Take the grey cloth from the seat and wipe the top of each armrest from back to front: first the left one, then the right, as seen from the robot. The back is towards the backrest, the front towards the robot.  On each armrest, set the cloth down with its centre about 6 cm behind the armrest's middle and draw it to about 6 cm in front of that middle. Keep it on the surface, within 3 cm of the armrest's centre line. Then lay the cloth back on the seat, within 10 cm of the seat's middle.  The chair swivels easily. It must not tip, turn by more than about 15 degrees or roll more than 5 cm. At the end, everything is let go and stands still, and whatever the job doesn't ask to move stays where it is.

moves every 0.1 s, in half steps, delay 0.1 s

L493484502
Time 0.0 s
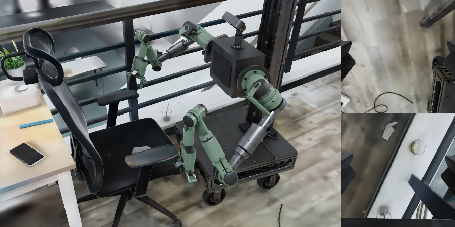C534 R445786742475596491418483554077e481769787 L523784530498600502468498595078e566761513

L486468497
L468434501499500504500e458438474
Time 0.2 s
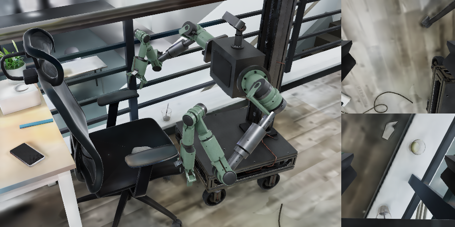C534 R445786742475596492418483554077e481769787 L522782530498600501468498595077e564759512

L454406504498500506500e441410470
L445392512495502507500
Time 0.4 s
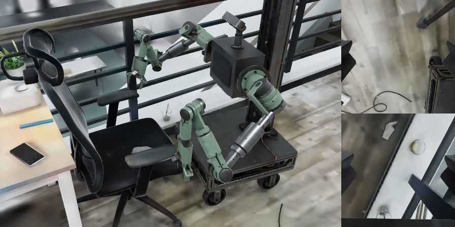C534 R445786742475596492418483554077e481769787 L518775531497600502468498595077e559753511

L437388522495502509500
L432406547495502513500e433408509
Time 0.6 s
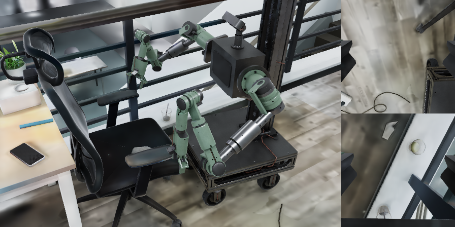C534 R445786742475596492418483554077e481769787 L510761534494600500469498595077e548741512

L430424568495502515500e445414512
L433454584494502517500
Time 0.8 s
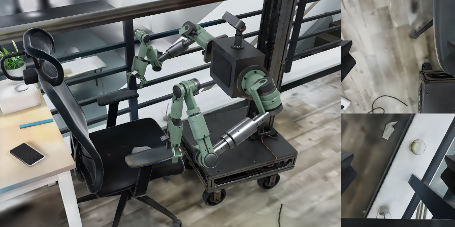C534 R445786742475596491418483554077e481769787 L504755540490600499470498595077e543735514

L437476592493502519500
L441496602493504519500e462476546
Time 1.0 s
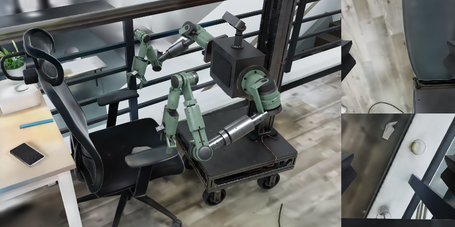C534 R445786742475596491418483554077e481769787 L497751550484599497471499596077e537730518

L445508603493502519500e470482542
L451524599492502521500
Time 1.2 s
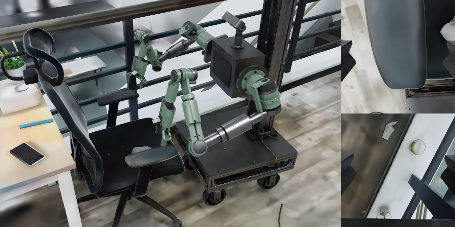C534 R445786742475596491418483554077e481769787 L491751562477597495472499596077e533729524

L455534599492502523500
L462550597494502521500
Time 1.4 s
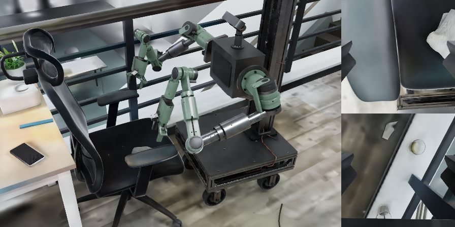C534 R445786742475596491418483554077e481769787 L486754573469595492473499596077e530729530

L466560592494502521500
L476574583492502521500
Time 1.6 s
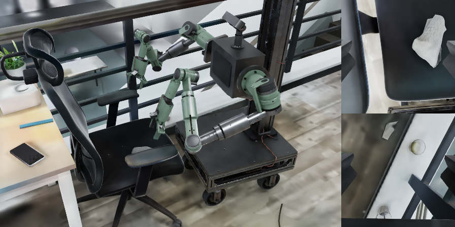C534 R445786742475596491418483554077e481769787 L482760584462592490474499596077e529734537

L484582579493502519500
L490584569494500517500
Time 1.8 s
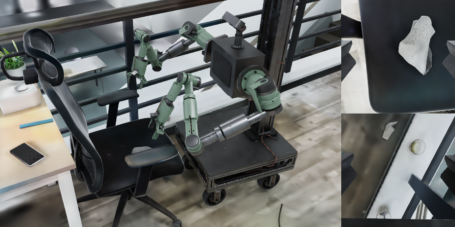C534 R445786742475596491418483554077e481769787 L480769594455588489475499597077e530739542

L491582560494500517500
L494558540496500511500
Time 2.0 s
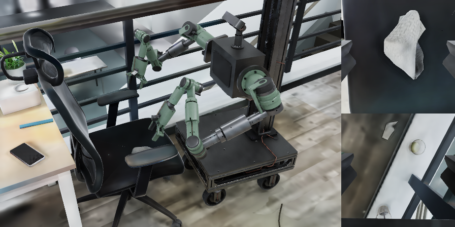C534 R445786742475596491418483554077e481769787 L479778602449585487475500597077e532744547

L497536520497500508500e517532519
L497514503e512520509
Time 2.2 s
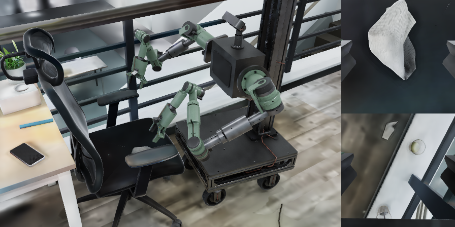C534 R445786742475596491418483554077e481769787 L479784607446583487476499597077e533748550

L498504495
L496498492
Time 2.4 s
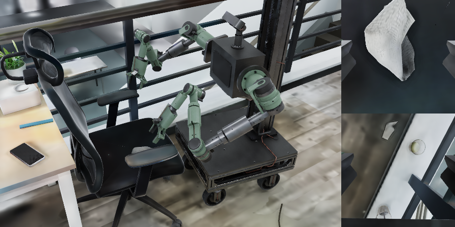C534 R445786742475596491418483554077e481769787 L479785607445582487476500597077e535750551

L496496492
L496496492
L496498492
L498498495
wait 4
L489508496499500504500
L477514492497500509500
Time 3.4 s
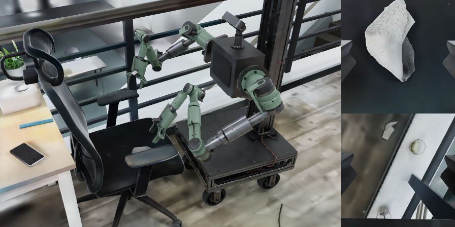C534 R445786742475596491418483554077e481769787 L478785607444582486476499597077e535750550

L459528485496500518500
L446538480494500523500
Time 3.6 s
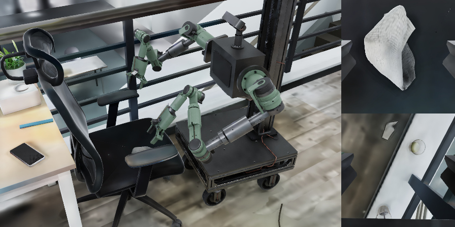C534 R445786742475596491418483554077e481769787 L475787606440579486476499597077e536751549

L452552480494498523500
L461562484494500521500
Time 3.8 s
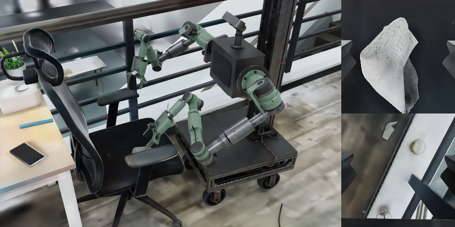C534 R445786742475596491418483554077e481769787 L469791604433573484476499597077e538753546

L480564491496500516500
L494564498497500509500e533538497
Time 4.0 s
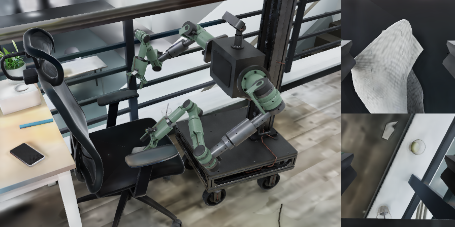C534 R445786742475596491418483554077e481769787 L465798602428567482475499597077e541757544

L500550500
L503538499
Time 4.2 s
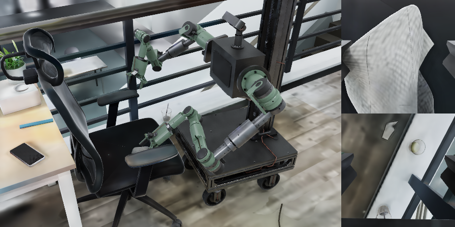C534 R445786742475596491418483554077e481769787 L465805601426565481475500597077e544760543

L501520498
L502506501
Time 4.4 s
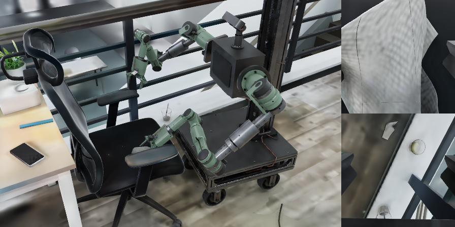C534 R445786742475596491418483554077e481769787 L465807602426565481475500597077e546761543

L500500500
hold
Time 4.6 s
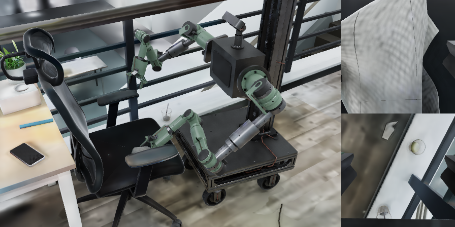C534 R445786742475596491418483554077e481769787 L465808602426565481475500597077e546761543

hold
L500500500500500500495
L498500499500500500495
L498500499500500500495
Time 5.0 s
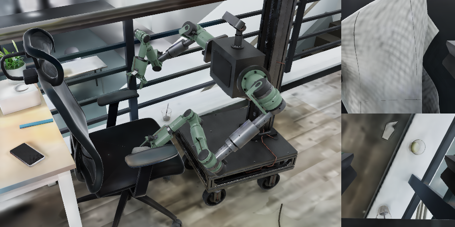C534 R445786742475596491418483554077e481769787 L465808602426565481475500597075e546761543

L500500500500500500491
L500500500500500500491
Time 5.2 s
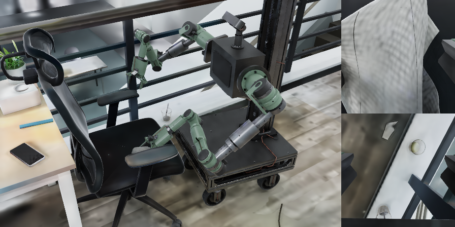C534 R445786742475596491418483554077e481769787 L465808602426565481475500597071e546761543

L500500500500500500491
L500500500500500500491
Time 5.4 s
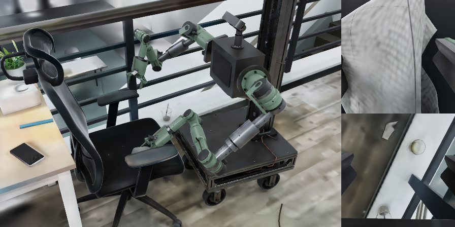C534 R445786742475596491418483554077e481769787 L465808602426565481475500597060e546761543

L500500500500500500491
L500500500500500500491
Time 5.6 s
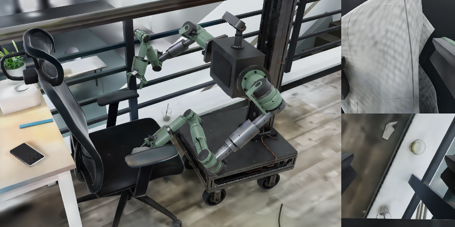C534 R445786742475596491418483554077e481769787 L465808602426565481475500597056e546761543

L500500500500500500491
L500500500500500500491
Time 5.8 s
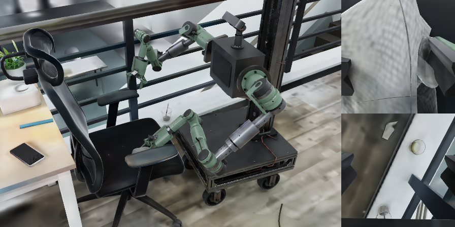C534 R445786742475596491418483554077e481769787 L465808602426565481475500597049e546761543

L500500500500500500491
L500500500500500500491
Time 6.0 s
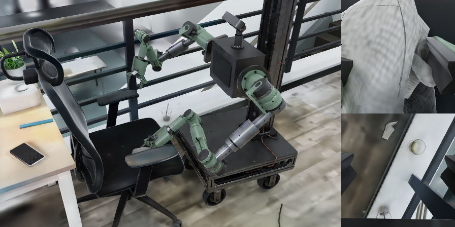C534 R445786742475596491418483554077e481769787 L465808602426565481475500597046e546761543

L500500500500500500495
L500484500500500500495
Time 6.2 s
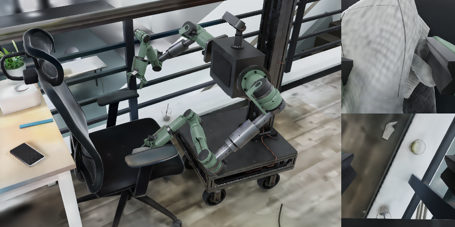C534 R445786742475596491418483554077e481769787 L465808602426565481475500597046e546761543

L500466500500500500495
L496434499500506500505
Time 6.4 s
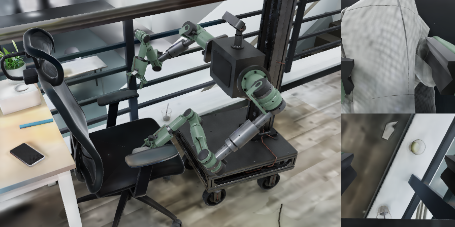C534 R445786742475596491418483554077e481769787 L465806601426565481475500597046e545760543

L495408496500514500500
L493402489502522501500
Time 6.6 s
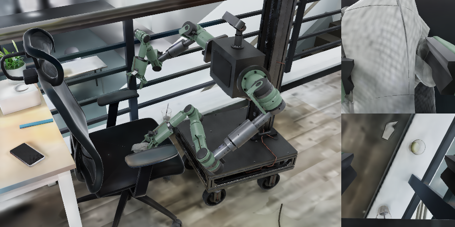C534 R445786742475596491418483554077e481769787 L465798602426565484479500598044e543757541

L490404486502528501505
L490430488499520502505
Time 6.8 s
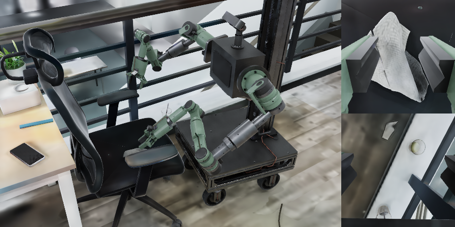C534 R445786742475596491418483554077e481769787 L464788601425565492489500599039e542752535

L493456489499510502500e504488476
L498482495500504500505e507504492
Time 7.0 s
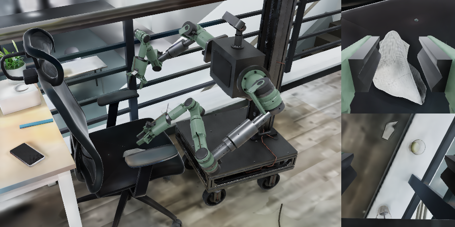C534 R445786742475596491418483554077e481769787 L463781599424565496495500600035e541748530

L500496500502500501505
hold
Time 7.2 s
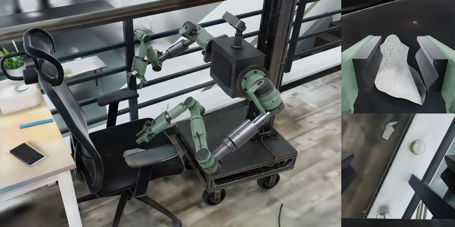C534 R445786742475596491418483554077e481769787 L463779599424564497496500600032e542749530

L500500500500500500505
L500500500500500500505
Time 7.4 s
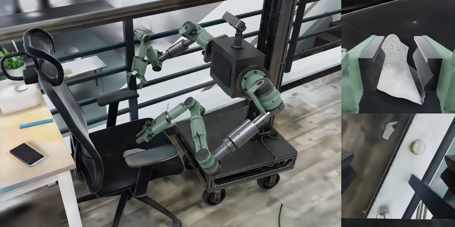C534 R445786742475596491418483554077e481769787 L463779599424564497496500600028e542749530

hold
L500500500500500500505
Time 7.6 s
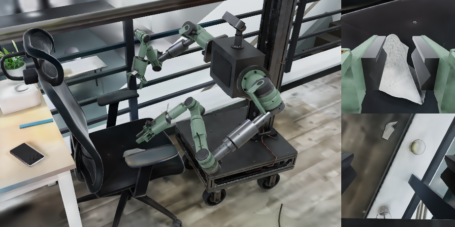C534 R445786742475596491418483554077e481769787 L463779599424564497496500600023e542749530

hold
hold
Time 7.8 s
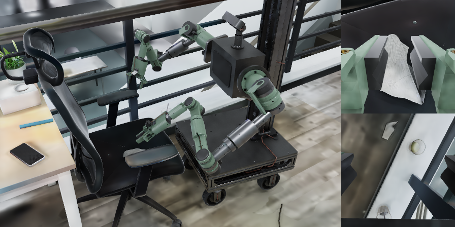C534 R445786742475596491418483554077e481769787 L463779599424564497496500600021e542749530

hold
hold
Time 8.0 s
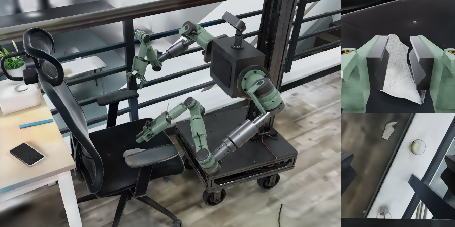C534 R445786742475596491418483554077e481769787 L463779599424564497496500600020e542749530

L506502500499500496540
L513506500501498492540
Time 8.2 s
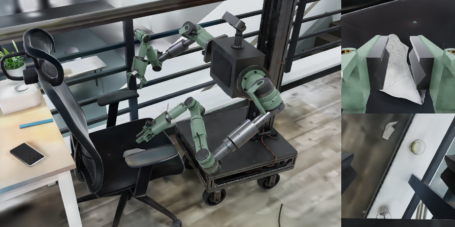C534 R445786742475596491418483554077e481769787 L463780599424565497496500600025e542749530

L526510503502494484540
L537512505502490477526
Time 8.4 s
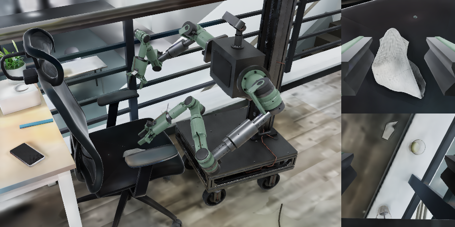C534 R445786742475596491418483554077e481769787 L465781599427568496495500600056e541749531

L540514506503490475514e484508543
L542514507503490475506e486510544
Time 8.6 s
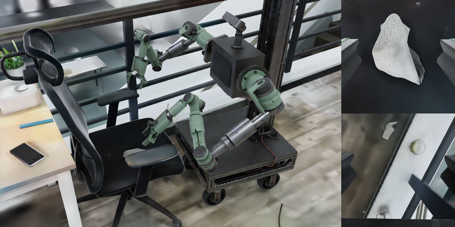C534 R445786742475596491418483554077e481769787 L469782599434575494491500600072e539748535

L530510507502492482500
L518504504502496490500
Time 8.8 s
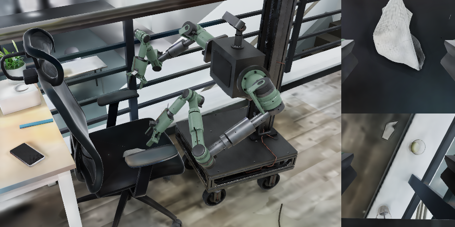C534 R445786742475596491418483554077e481769787 L474783600441580493487500599075e538749539

L508502503
hold
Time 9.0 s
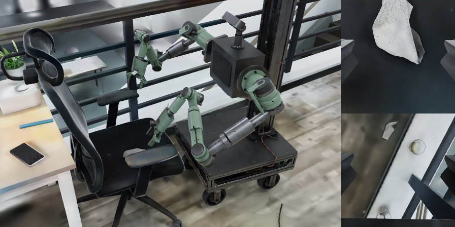C534 R445786742475596491418483554077e481769787 L475784600443582492486500599075e537749540

hold
hold
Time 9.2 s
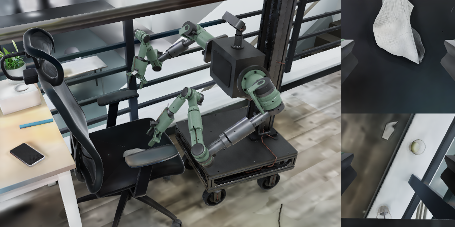C534 R445786742475596491418483554077e481769787 L475784600443582492486500599075e537749540

L488506498499496502500
L478510496498490506500
L458518493498482512500
